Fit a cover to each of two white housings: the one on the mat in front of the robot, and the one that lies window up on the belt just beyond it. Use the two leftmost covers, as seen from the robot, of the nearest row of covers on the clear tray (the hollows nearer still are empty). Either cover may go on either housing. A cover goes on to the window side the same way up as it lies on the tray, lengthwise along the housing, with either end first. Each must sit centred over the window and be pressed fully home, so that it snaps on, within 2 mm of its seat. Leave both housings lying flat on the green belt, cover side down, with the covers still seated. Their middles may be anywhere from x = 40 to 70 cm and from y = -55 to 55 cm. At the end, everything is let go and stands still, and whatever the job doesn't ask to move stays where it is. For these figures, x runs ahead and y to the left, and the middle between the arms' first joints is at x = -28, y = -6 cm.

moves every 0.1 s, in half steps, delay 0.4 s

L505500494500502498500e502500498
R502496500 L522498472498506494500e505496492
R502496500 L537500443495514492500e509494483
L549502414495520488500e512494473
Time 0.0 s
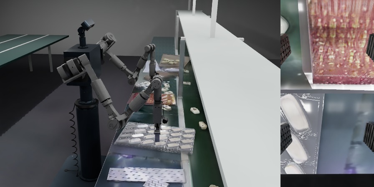C519 R525682590502600497492497400081e476653583 L522681806500600502490502401082e486660813

R502498498 L557500385495526484500e513492465
L557500359493532483500e515490459
L553500335490536481500e516488453
L541500312488540479500e516486449
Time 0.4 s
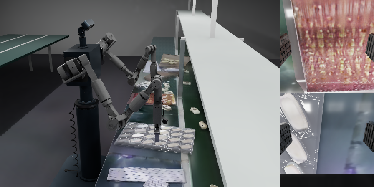C519 R525682590502600497492497400081e476653583 L528683794505600499480500402082e487660809

L524498297486542479500e514484445
L505498291486544481500e513482441
L487500286486544481500e513478439
L467500290485542483500e509478439
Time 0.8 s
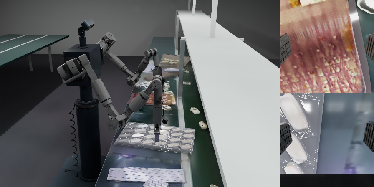C519 R525682590502600497492497400081e476653583 L539684757518598488454497411082e490657800

L447502300487542485500e507478439
L435504313487540485500e505476441
L428506333487538485500e502478448
L426506356489534487500e500480452
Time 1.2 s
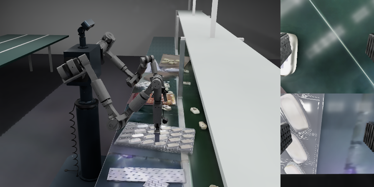C519 R525682590502600497492497400081e476653583 L534686704523592467424495435082e492653785

L428506377489530491500e498480454
L436508401491526491500e497484462
L448506424493520493500e498486470
L462502447496514494500e500488478
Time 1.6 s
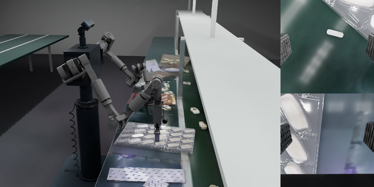C519 R525682590502600497492497400081e476653583 L517688669519586452409497458082e492649774

L482498471496508496500e501492488
L497496490e502496498
L506494498
L508492499
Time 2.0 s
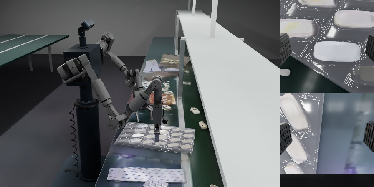C519 R525682590502600497492497400081e476653583 L506690654515583446404499472082e491647769

L508492499
L506494500
L506494500
L504496500
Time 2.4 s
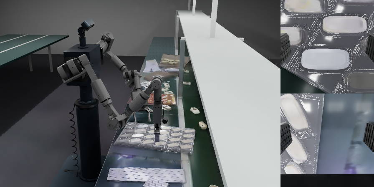C519 R525682590502600497492497400081e476653583 L505691654515583446404499472082e491646768

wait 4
L500512502502500500500e498500498
L501536508506502502500e494504498
L499540508506502502500e494506500
L498518504e498502500
hold
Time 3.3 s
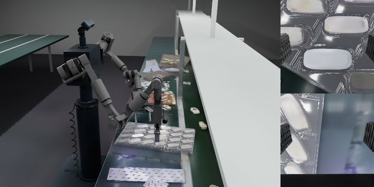C519 R525682590502600497492497400081e476653583 L505691653515582445404499472082e491646768

hold
hold
hold
L498502500
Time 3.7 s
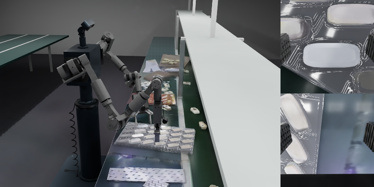C519 R525682590502600497492497400081e476653583 L506696655515584448404500473082e492646769

L498504500
L496504500e527476506
L496504502e535466507
L502502504
L500502500
L500504500e518476501
L500504500e526470502
L504504504
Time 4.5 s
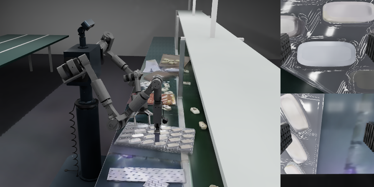C519 R525682590502600497492497400081e476653583 L505697655515584448404500473082e495642770

hold
L500504500e514478497
L502504500e518472499
L504504502
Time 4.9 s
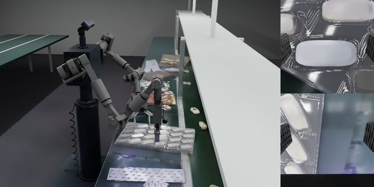C519 R525682590502600497492497400081e476653583 L505698655515584448404500473082e498639770

hold
L500504500e510482495
L500504500e514476495
L500500500
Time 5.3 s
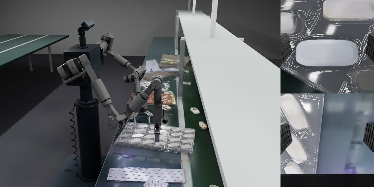C519 R525682590502600497492497400081e476653583 L505698655515584448404500473082e501636771

L500500500
hold
hold
L500498502500500500495
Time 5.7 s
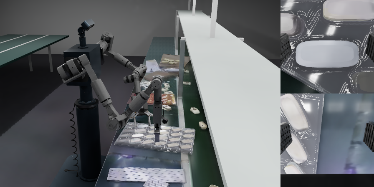C519 R525682590502600497492497400081e476653583 L505698655515584448404500473082e502634771

L498496502500500500495
L498496502500500500495
L500496502500500500495e512480503
L500496504500500500495e516476503
L502496506500500500495
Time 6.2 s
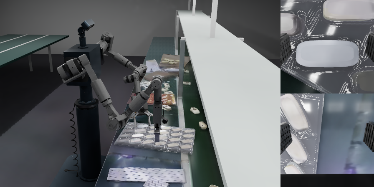C519 R525682590502600497492497400081e476653583 L505698655515584447404500473077e503633771

L502498502500500500495
L500500500500500500495
L500500500500500500495
L500500500500500500495
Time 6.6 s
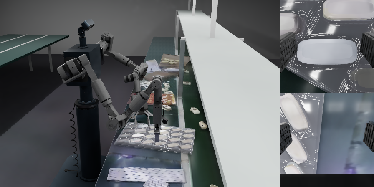C519 R525682590502600497492497400081e476653583 L505697656515584448404500473071e504631771

L500500500500500500495
L500500500500500500495
L500468500500500500507
L500436500
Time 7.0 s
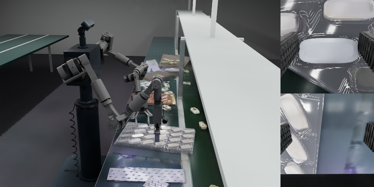C519 R525682590502600497492497400081e476653583 L505697656515584448404500473067e505630771

L502456498
L502488498e508482499
Le506488500
hold
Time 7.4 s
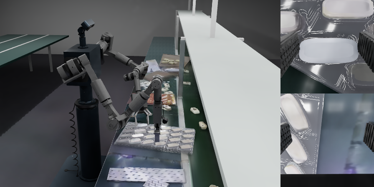C519 R525682590502600497492497400081e476653583 L504690656514584447404500474067e506628771

hold
hold
hold
hold
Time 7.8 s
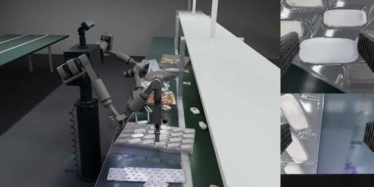C519 R525682590502600497492497400081e476653583 L504690656514584448404500473067e507625771

L520500502500492500500e500500500
L575498514502472500500e502498500
L641498533502448502500e502498502
L692494561502426502500e502496504
L719492596502410500500e504496504
L719492631500402500500e504496504
L704494664500398500500e504496504
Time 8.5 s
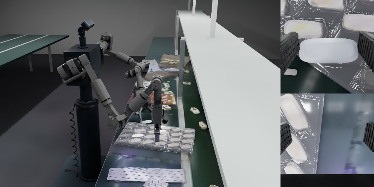C519 R525682590502600497492497400081e476653583 L521689659524585453412499453067e508625771

L674496684500400500500e504494504
L632496686500408498500e504496504
L592498667500420498500e502496502
L557500630500440498500e502496502
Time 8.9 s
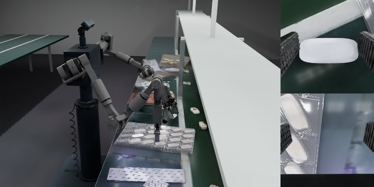C519 R525682590502600497492497400081e476653583 L568688688550585484469500405067e508624772

L528500578502466498500e502498502
L508500527500488500500e500500500
hold
hold
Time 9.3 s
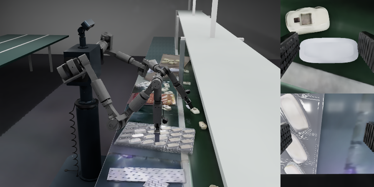C519 R525682590502600497492497400081e476653583 L592687727552584518532501405067e509623773

hold
hold
L506504500e500500496
L520516502e497496486
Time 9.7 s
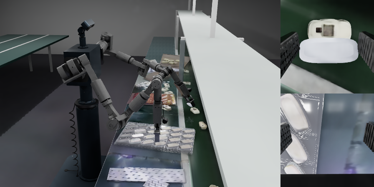C519 R525682590502600497492497400081e476653583 L592687728551584519535500406067e509623773

L535524509e494494476
L541524515e491492469
L537520515e492490471
L525510512e494490478
L511502507e497494488
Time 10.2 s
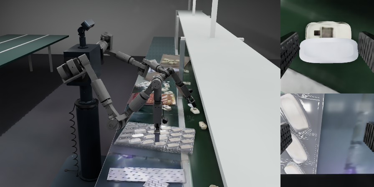C519 R525682590502600497492497400081e476653583 L596690729551584519535500406067e509622771

hold
hold
hold
hold
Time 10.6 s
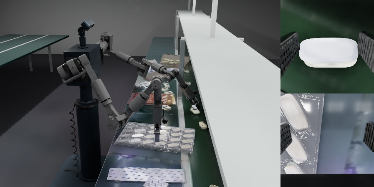C519 R525682590502600497492497400081e476653583 L602693732551584519535500406067e507621767

L500502498
L500504498
L500504498
L500504498502500500500
L500504496
L500504496
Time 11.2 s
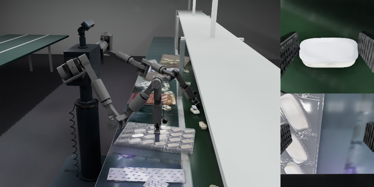C519 R525682590502600497492497400081e476653583 L602694731551584519535500406067e507621766

L500504500
L500504500
L500504500
L500504500
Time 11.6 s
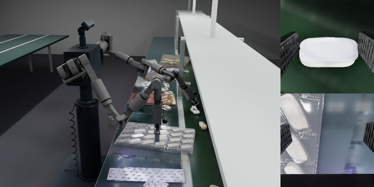C519 R525682590502600497492497400081e476653583 L602694731551584520535501406067e506621764

L500506500e504494504
L500506498e504492504
L504500504
L500502502
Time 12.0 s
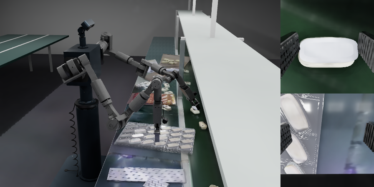C519 R525682590502600497492497400081e476653583 L602695730551584519534501406067e506621764

L500506500
L502506502
L500504502
L500504500
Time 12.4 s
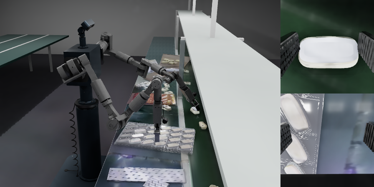C519 R525682590502600497492497400081e476653583 L602696730551584519534501406067e506621764

L500504500
L500506498
L500506498
L500504500e504494506
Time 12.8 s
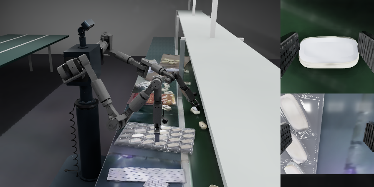C519 R525682590502600497492497400081e476653583 L602696730551584519534501406067e506621764

L500504500e507494507
L504500504
L500504502
L500506500
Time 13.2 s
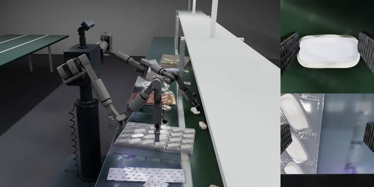C519 R525682590502600497492497400081e476653583 L602697730551584519535501406067e506621763

L500506500
L500500500
hold
L498500500
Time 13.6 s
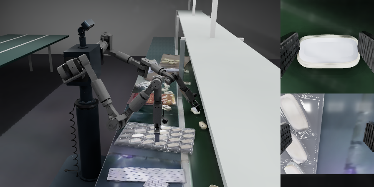C519 R525682590502600497492497400081e476653583 L603697730552583520534501406067e506620763

hold
hold
L500494500
L500488500
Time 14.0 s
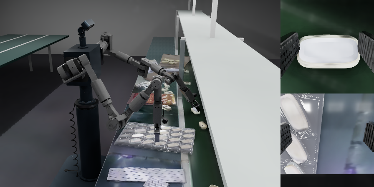C519 R525682590502600497492497400081e476653583 L603697730552583520534501406067e506620764

L500450498
L502414500
L506442500
L502486498
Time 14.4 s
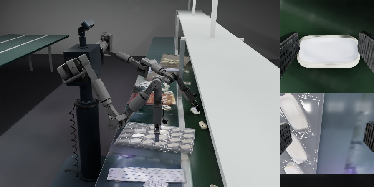C519 R525682590502600497492497400081e476653583 L602697730551584519534501406067e508618765

hold
hold
hold
hold
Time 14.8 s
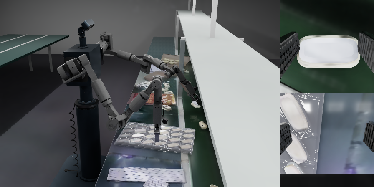C519 R525682590502600497492497400081e476653583 L602686730551584519534501406067e511614769

L504502496498502500500e500502502
L509508485494506498500e503506512
L514516471488512495500e506514528
L519520458479518494500e507522542
L520518448473520494500e508526552
L517512440469522490500e507528560
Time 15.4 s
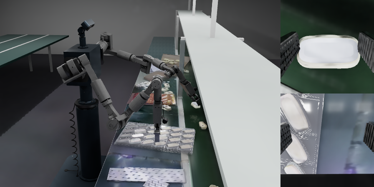C519 R525682590502600497492497400081e476653583 L603687727553584514531497405067e511616772

L513500433465526487500e504534570
L505484433461528487500e500536576
L495466436459528487500e497534581
L485446443457528483500e493532583
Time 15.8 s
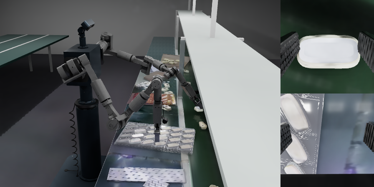C519 R525682590502600497492497400081e476653583 L607690715558581491516478404067e512620781

L474426452456526481500e487532587
L463412463458526481500e485528582
L454402476460526481500e480526580
L449396488462522481500e478522574
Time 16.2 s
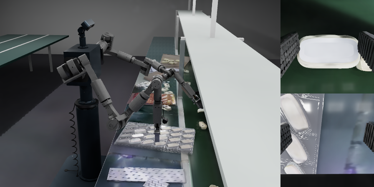C519 R525682590502600497492497400081e476653583 L606681699560564452490447416067e512627797

L448398498466520483500e479516566
L446410506473518484500e481512558
L453422510477514486500e482510548
L463446509483510491500e487506533
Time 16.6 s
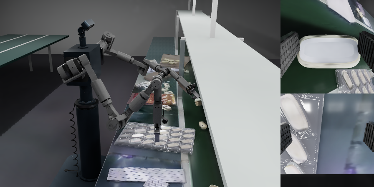C519 R525682590502600497492497400081e476653583 L596658691556535425466427441067e508632814

L481470508492506495500e492504519
L494490502e497502506
hold
hold
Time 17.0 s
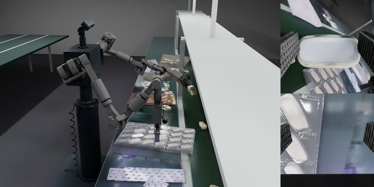C519 R525682590502600497492497400081e476653583 L585641692548514414452422460067e505635824

hold
hold
R504500506502500500500e502498502
R516504525510502499500e507498507
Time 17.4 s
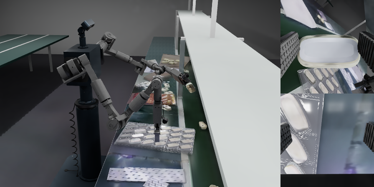C519 R525682590502600497492497400081e476653584 L585640693548513413451422461067e504635826

R532508548520506500500e509496517
R546510570530510500500e514494525
R556506596540514501500e517494531
R560500618550516502500e519490537
R565488637557520505500e521488540
R569474651563524511500e524484544
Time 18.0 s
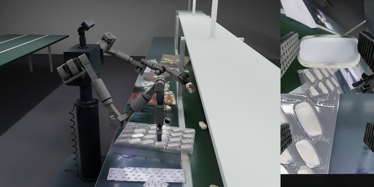C519 R532684600503599511487512402081e478652587 L585640693548513413451422461067e504635826

R571454659567528515500e524484548
R569438659572530520500e522482550
R569422651575530528500e522480548
R567412637573530534500e522478548
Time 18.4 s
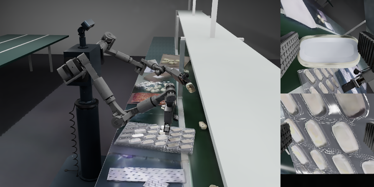C519 R548680634505582557467555423081e483649596 L585640693548513413451422461067e504635826

R566408619567528539500e518478547
R562412599564526541500e516480543
R557420578557522539500e511482541
R549436560549518538500e509484535
